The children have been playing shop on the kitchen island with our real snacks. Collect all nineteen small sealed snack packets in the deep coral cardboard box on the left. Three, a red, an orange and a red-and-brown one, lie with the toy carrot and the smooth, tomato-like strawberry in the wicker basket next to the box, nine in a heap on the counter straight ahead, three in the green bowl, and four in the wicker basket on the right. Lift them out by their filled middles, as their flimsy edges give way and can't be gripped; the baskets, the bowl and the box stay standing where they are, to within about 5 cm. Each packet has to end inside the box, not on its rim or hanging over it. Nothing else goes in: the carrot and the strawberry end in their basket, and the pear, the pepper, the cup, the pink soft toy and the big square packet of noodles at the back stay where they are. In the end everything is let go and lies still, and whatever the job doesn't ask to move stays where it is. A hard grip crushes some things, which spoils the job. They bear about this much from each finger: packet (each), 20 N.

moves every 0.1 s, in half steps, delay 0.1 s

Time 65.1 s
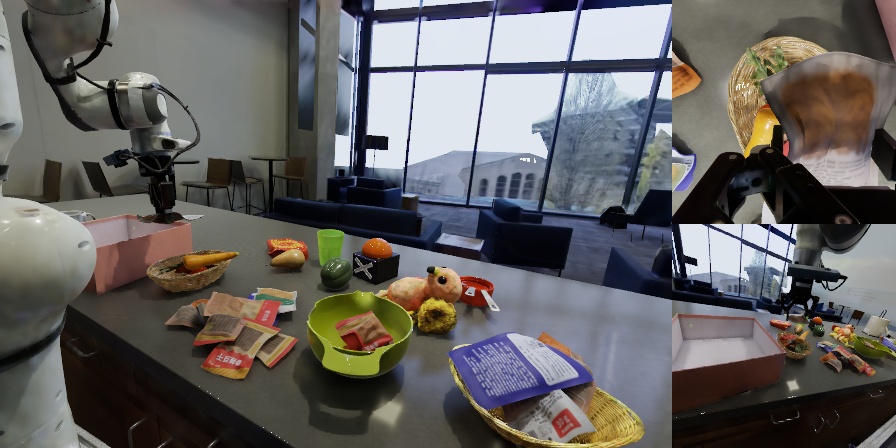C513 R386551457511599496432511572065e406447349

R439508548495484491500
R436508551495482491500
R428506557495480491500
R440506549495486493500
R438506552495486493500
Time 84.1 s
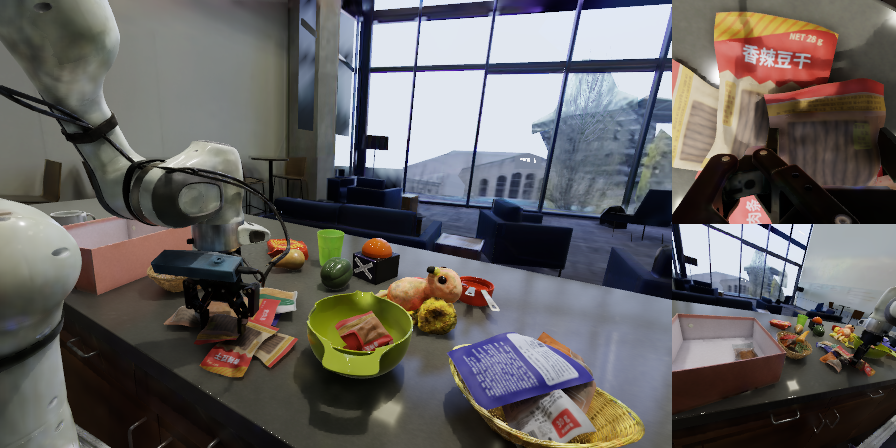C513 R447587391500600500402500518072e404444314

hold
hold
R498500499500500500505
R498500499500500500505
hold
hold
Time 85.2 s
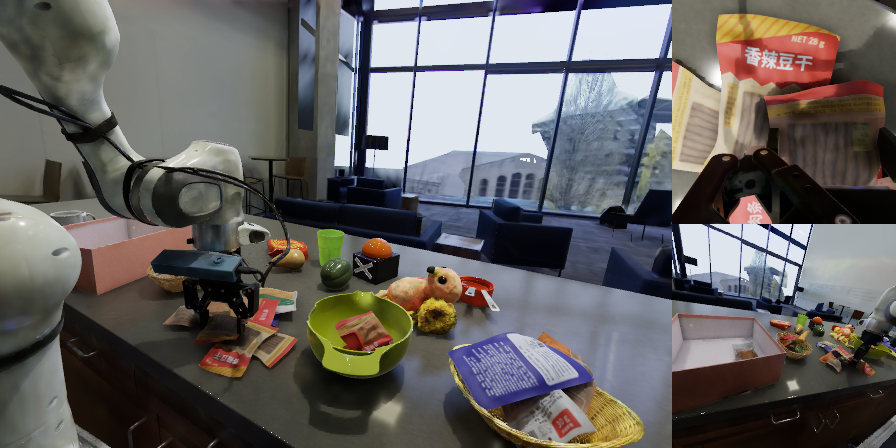C513 R447587391500600500402500518071e404444314

hold
R502498501500500500506
R502498501500500500506
R502498501500500500505
hold
R502498501500500500493
R502498501500500500493
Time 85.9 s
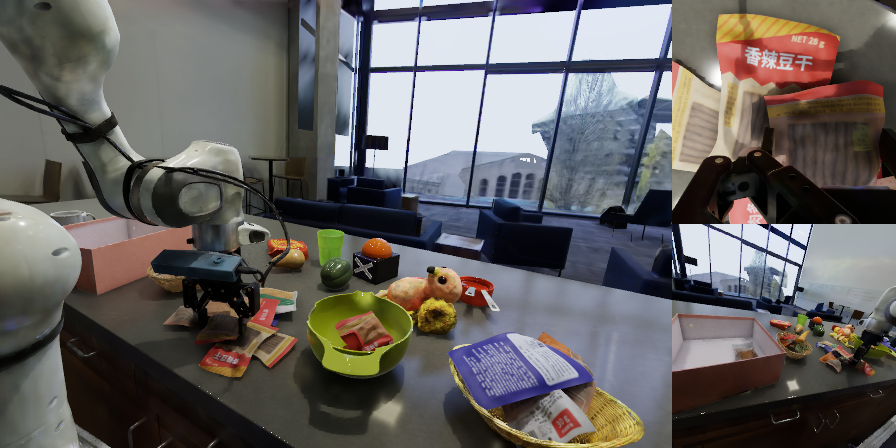C513 R447587391500600500402500518076e404444314

R502498501500500500495
hold
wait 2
R500498500500500500506
R500498500500500500506
R500498500500500500505
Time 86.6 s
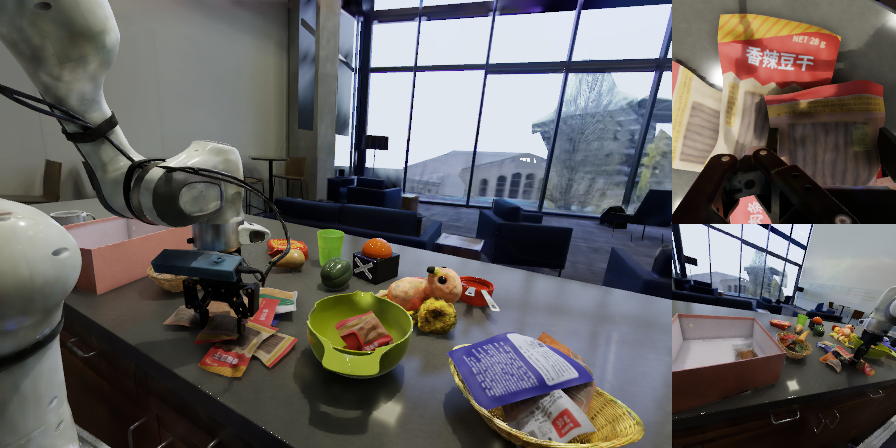C513 R447587391500600500402500518077e404444314

hold
R500500500500500500493
R500500500500500500493
R500500500500500500494
hold
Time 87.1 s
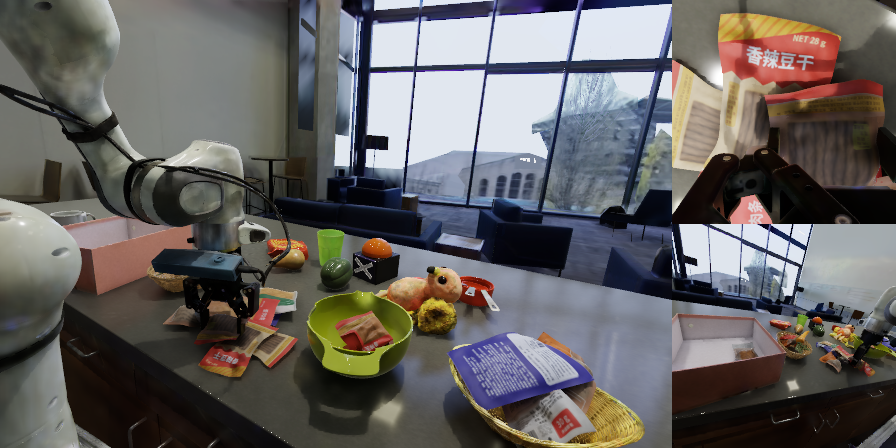C513 R447587391500600500402500518070e404445314

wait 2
R500480500
R500462500
R502432501
R502408501
R502390501
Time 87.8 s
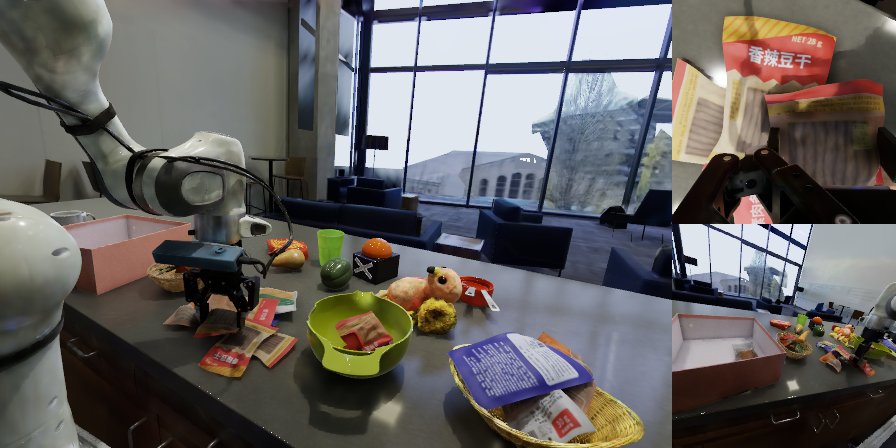C513 R447581391499600498402499518070e401446308

R500380500
R500412497
R500448497
R501482496
R501500496
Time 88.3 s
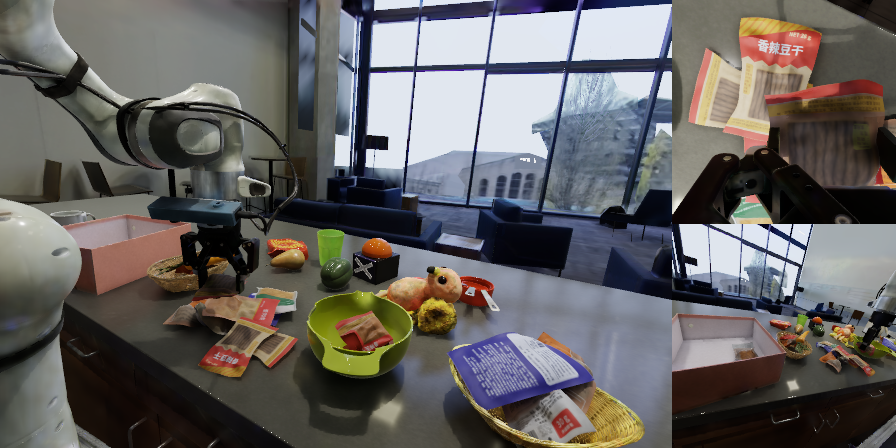C513 R447565391500600500402500517070e395450296

R500506497
R501506498
R501506498
R503506497
R503506497
R503504500
R503502500
R504502501
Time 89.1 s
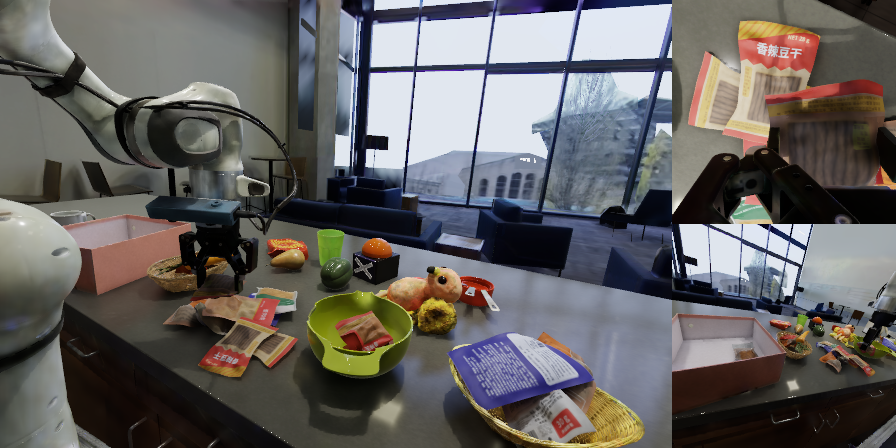C513 R447566390499600499402500518070e394451295

R504500501
hold
hold
hold
hold
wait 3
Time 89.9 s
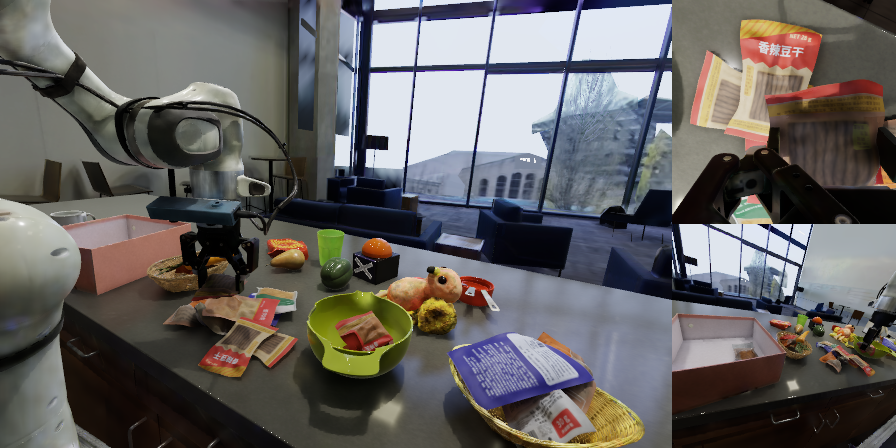C513 R447566391500600500402500518070e394451296

R478490513
R457480527498500499500
R434470541497502497500
R417460553496504499500
R406452557496504502500
R401450556495506503500
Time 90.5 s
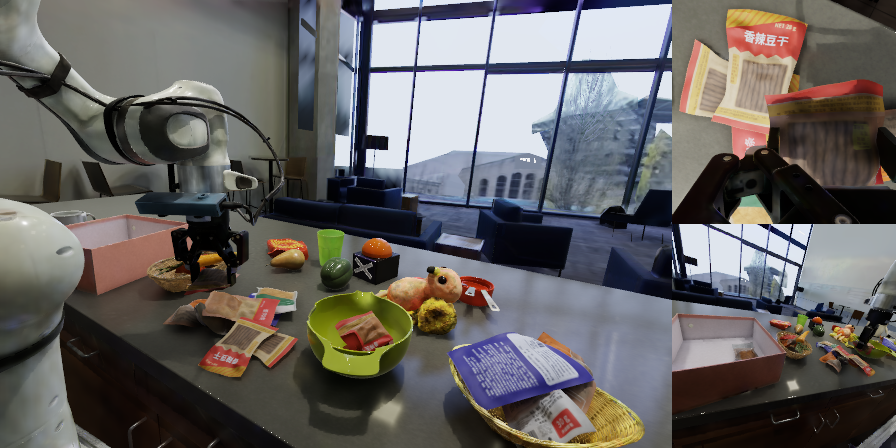C513 R439563396505600498402505518070e394451296

R400450554495506503500
R400452554493506505500
R417462543494504508500
R416468544494504508500
R412470546491506508500
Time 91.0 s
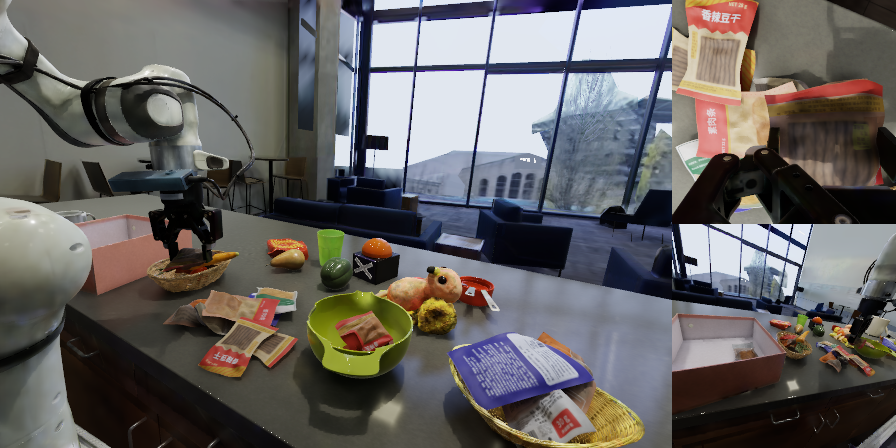C513 R426556405508600497402509520070e394450297

R401470550491506508500
R413474542491504508500
R410478545491504508500
R406482547491506508500
R397484552489506507500
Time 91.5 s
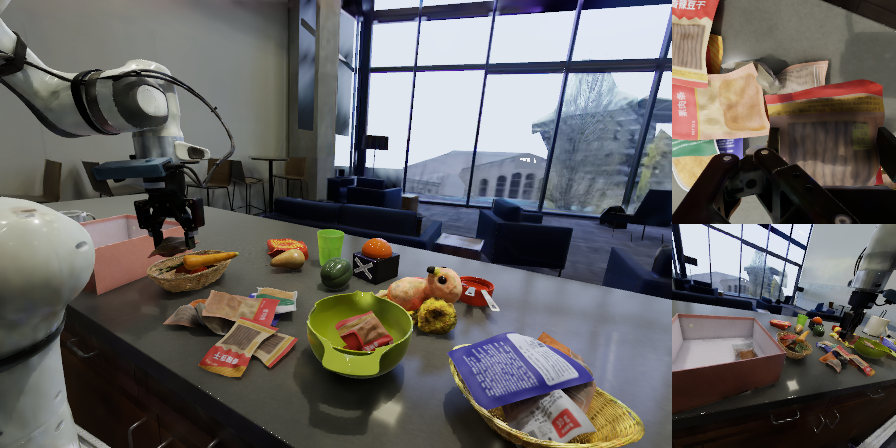C513 R415553413510599495403511521070e395448303

R410486542491504508500
R407488542489504507500
R406490544489506507500
R396490549489506507500
R411492540489506507500
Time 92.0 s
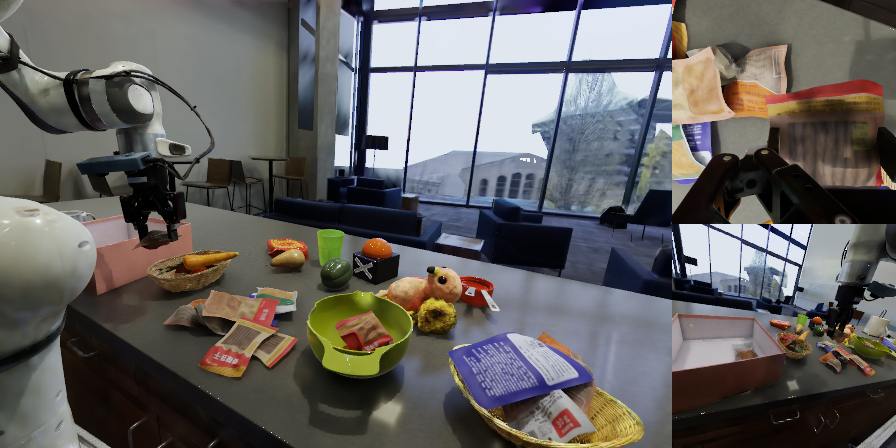C513 R401552421511599494403513523070e396446312

R410492542488506505500
R409492544488506505500
R404492550487506503500
R420492540487504503500
R421492541489504501500
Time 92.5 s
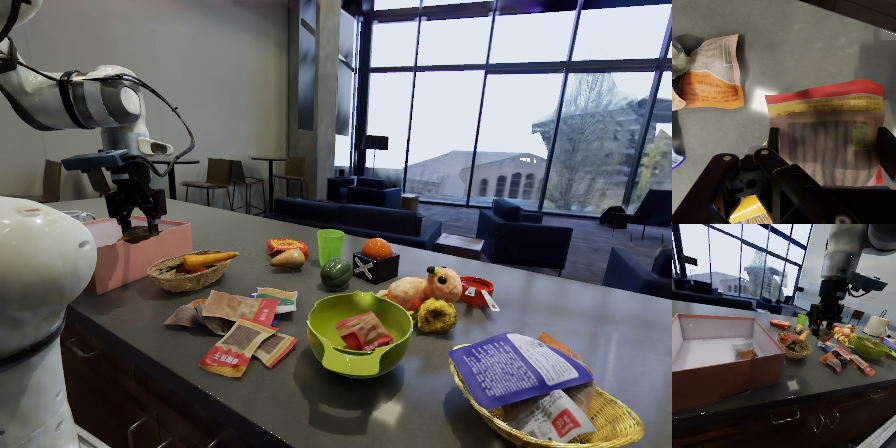C513 R387552429511599491404513525070e398444324

R419492544487504500500
R412490549488504498500
R424492541487502500500
R420492543487504500500
R420494545487504500500
